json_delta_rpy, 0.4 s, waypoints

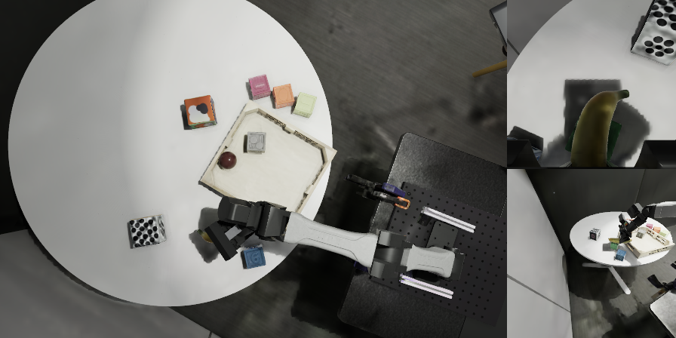R 569 129 71, 37 56 -74, 83 -56 -1, 30. Camera 551 -2 1073, 3 -4 -100, -93 -36 -1

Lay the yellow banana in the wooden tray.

{"arm": {"position": {"x": 3.0, "y": -1.2, "z": 49.2}, "rotation": {"roll": 0.6, "pitch": -3.1, "yaw": -0.1}, "grip": 0.00}}
